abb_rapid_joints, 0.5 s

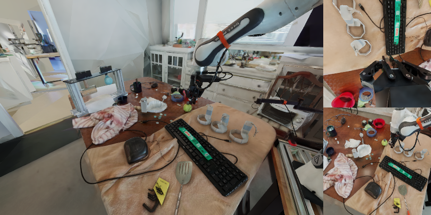R joints -17 18 2 -114 11 129 11, 579 -129 157, 0 18 -98, 56 82 15, 19. Camera 389 539 522, 45 -73 -51, -85 -52 -1
MoveAbsJ [-17.5,17.7,1.6,-113.8,10.7,128.7,11.0], vmax, fine, tool0;
g_MoveTo 18.6;

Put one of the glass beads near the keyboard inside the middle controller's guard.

MoveAbsJ [-26.9,1.8,-1.8,-134.7,12.6,128.8,-14.8], vmax, fine, tool0;
g_MoveTo 0.4;
